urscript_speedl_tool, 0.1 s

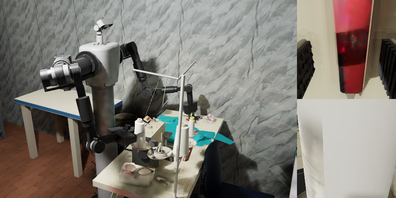R -62 650 1268, 75 11 65, 66 0 -75, 79. L 376 953 2106, 12 99 -12, 71 0 70, 42. Camera 984, 0 34 94, 100 0 0

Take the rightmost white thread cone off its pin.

speedl(in_tool([0.001, 0.001, 0.039, 0.00, 0.00, 0.00]), a=5) # right
rq_move(0) # right
speedl(in_tool([0.005, -0.004, -0.197, 0.00, 0.00, 0.00]), a=5) # left
rq_move(121) # left
